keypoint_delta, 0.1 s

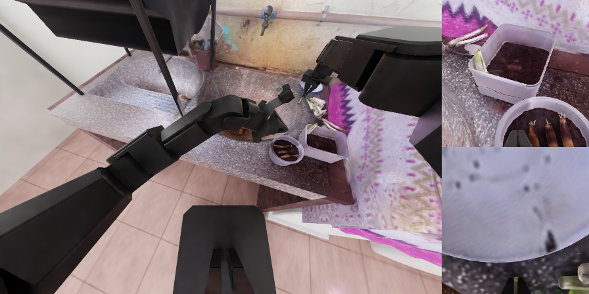R 403 385 511, -5 100 -6, 74 0 -67, 2. L 183 284 224, 93 38 -1, -1 0 -100, 1. Base. Camera 398, 0 87 50, 100 0 0

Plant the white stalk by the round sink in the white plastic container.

R492499499502500493496500499 L500500500500500495500500504
